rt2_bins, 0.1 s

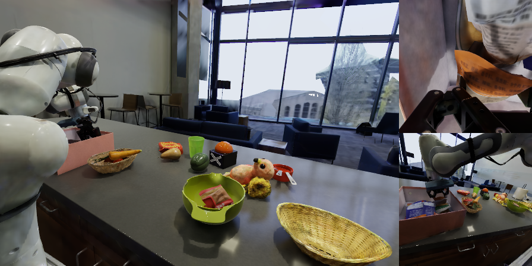R 557 473 49, 20 -22 -96, -5 97 -23, 63. Camera -127 -444 382, 89 39 -23, 41 -91 4

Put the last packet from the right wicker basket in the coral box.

0 128 128 126 128 128 128 73
